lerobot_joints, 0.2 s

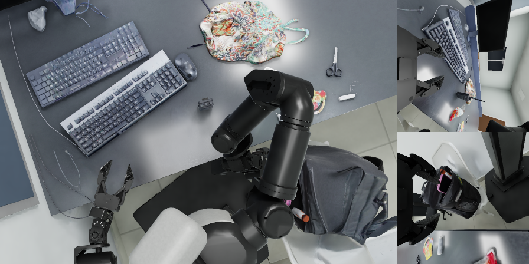R joints 71 -129 -23 -138 -135 60 -47, 2 -343 80, -50 -34 -79, 77 -59 -23, 91. L joints 25 40 -14 -125 20 9 -20, 356 64 94, 59 -75 -28, -79 -62 0, 58. Camera 242 -190 1432, 3 -2 -100, -62 -79 0
{"right_j1.pos": 70.9, "right_j2.pos": -129.3, "right_j3.pos": -23.4, "right_j4.pos": -138.4, "right_j5.pos": -134.6, "right_j6.pos": 59.5, "right_j7.pos": -47.2, "right_grip.pos": 99, "left_j1.pos": 25.1, "left_j2.pos": 39.8, "left_j3.pos": -14.0, "left_j4.pos": -124.8, "left_j5.pos": 19.7, "left_j6.pos": 9.0, "left_j7.pos": -19.7, "left_grip.pos": 63}

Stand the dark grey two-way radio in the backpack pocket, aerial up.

{"right_j1.pos": 59.8, "right_j2.pos": -118.0, "right_j3.pos": -30.4, "right_j4.pos": -143.4, "right_j5.pos": -120.6, "right_j6.pos": 73.3, "right_j7.pos": -33.6, "right_grip.pos": 92, "left_j1.pos": 25.1, "left_j2.pos": 39.8, "left_j3.pos": -14.0, "left_j4.pos": -124.8, "left_j5.pos": 19.7, "left_j6.pos": 9.0, "left_j7.pos": -19.7, "left_grip.pos": 64}
